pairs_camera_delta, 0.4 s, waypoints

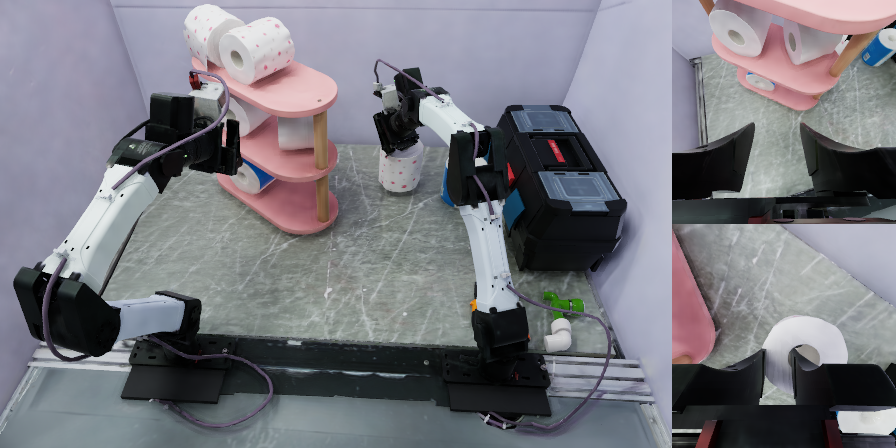R 137 -191 1294, -31 15 94, 88 -33 34, 29. L -222 -135 985, 26 -29 92, 96 21 -21, 63. Camera 884, 0 -72 -69

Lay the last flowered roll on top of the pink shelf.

R: position x=+0 y=-6 z=-2 rotation rx=+1.0 ry=+0.1 rz=+0.6 grip=-29 | L: position x=+0 y=-1 z=+0 rotation rx=+0.1 ry=+0.1 rz=-0.2 grip=+1
